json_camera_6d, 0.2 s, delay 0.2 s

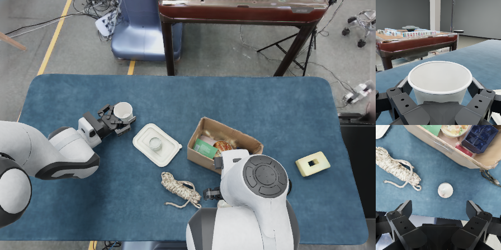R 116 206 637, -2 39 92, 100 -8 5, 85. L -253 -59 899, 69 -57 44, 71 65 -27, 85. Camera 870, 1 -39 -92
{"right": {"position": [0.116, 0.206, 0.637], "rotation": [-0.092, -0.918, 0.386, 0.996, -0.079, 0.050], "gripper": 0.085}, "left": {"position": [-0.253, -0.059, 0.899], "rotation": [0.133, -0.495, -0.858, 0.709, 0.652, -0.267], "gripper": 0.085}}

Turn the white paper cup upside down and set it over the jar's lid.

{"right": {"position": [0.116, 0.207, 0.637], "rotation": [-0.092, -0.918, 0.386, 0.996, -0.079, 0.050], "gripper": 0.085}, "left": {"position": [-0.254, -0.059, 0.900], "rotation": [0.135, -0.493, -0.860, 0.711, 0.653, -0.263], "gripper": 0.085}}
